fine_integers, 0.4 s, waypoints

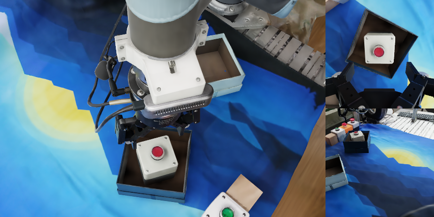R 568 170 172, 0 -1 -100, 83 -56 1, 89. Camera 780 327 755, -40 -28 -87, -62 79 3
56765,17015,17162,27695,14677,-14,8884

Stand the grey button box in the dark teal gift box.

56808,17070,17764,27680,14665,77,8936
